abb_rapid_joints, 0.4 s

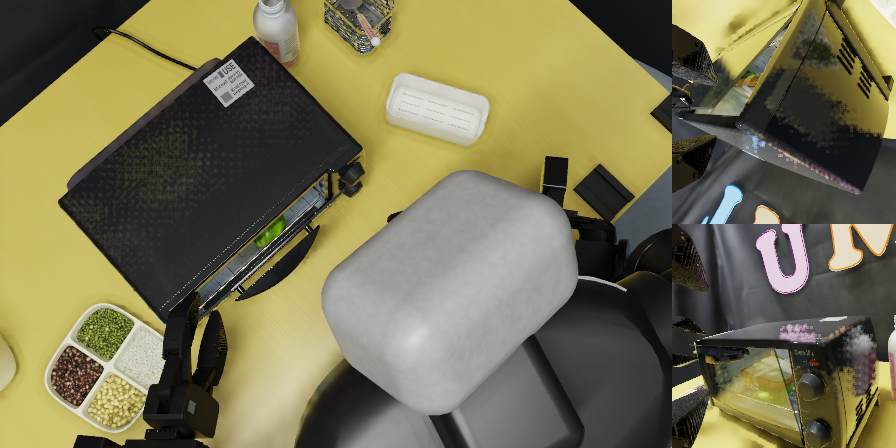R joints 54 -68 17 -146 -115 -9 14, 218 -48 235, 59 78 -20, -23 -7 -97, 92. L joints 81 42 22 -142 138 10 -8, 238 202 199, 79 -50 -36, 48 14 86, 50. Camera 92 85 1173, 17 -8 -98, -44 -90 0
T_ROB_R: MoveAbsJ [53.6,-67.8,17.3,-146.0,-115.0,-8.9,13.5], vmax, fine, tool0;
T_ROB_R: g_MoveTo 92.0;
T_ROB_L: MoveAbsJ [81.4,42.1,22.0,-141.8,137.8,10.3,-7.7], vmax, fine, tool0;
T_ROB_L: g_MoveTo 50.2;

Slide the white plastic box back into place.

T_ROB_L: MoveAbsJ [79.9,42.7,22.1,-141.4,138.4,10.1,-7.6], vmax, fine, tool0;
